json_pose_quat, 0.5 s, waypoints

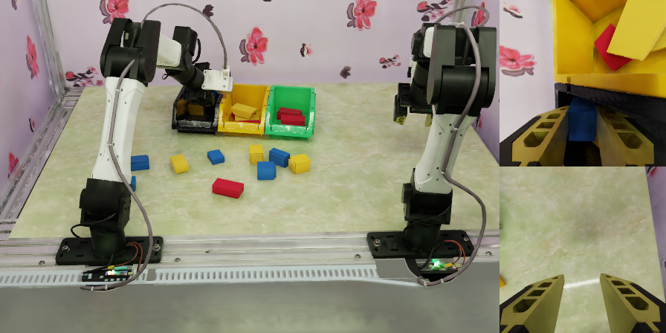R 291 -355 121, 37 -6 -93, -17 -98 0, 48. L 561 122 66, 58 -43 -69, -73 11 -68, 31. Camera -835 50 748, 83 -2 -55, -2 -100 0
{"right": {"position": [0.291, -0.355, 0.121], "rotation": [0.015, 0.978, -0.085, 0.190], "gripper": 0.048}, "left": {"position": [0.561, 0.122, 0.066], "rotation": [0.114, -0.551, 0.736, -0.375], "gripper": 0.031}}

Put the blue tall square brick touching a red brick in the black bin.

{"left": {"position": [0.554, 0.120, 0.063], "rotation": [0.114, -0.559, 0.737, -0.363], "gripper": 0.041}}
